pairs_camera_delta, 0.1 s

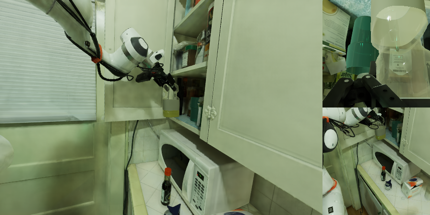R 55 -101 701, 61 66 45, -52 -10 85, 63. Camera 525, 7 -99 -12

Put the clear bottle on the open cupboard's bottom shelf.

position x=+39 y=+2 z=+46 rotation rx=+1.6 ry=-1.1 rz=+2.5 grip=-39
